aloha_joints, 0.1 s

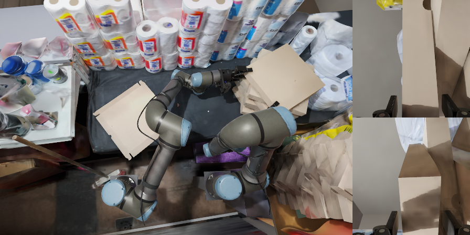R joints -77 -119 -151 -268 30 89, 405 -562 249, 66 -75 0, 0 0 -100, 59. L joints -119 -156 -53 31 36 88, 603 -454 250, 10 -100 0, -1 0 -100, 58. Camera 67 0 1205, 29 -4 -96, -4 -100 3
[-2.072, -2.719, -0.931, 0.537, 0.629, 1.541, 0.67, -1.345, -2.078, -2.644, -4.674, 0.529, 1.546, 0.67]

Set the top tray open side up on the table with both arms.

[-2.072, -2.719, -0.931, 0.537, 0.629, 1.541, 0.22, -1.341, -2.075, -2.645, -4.676, 0.525, 1.546, 0.21]
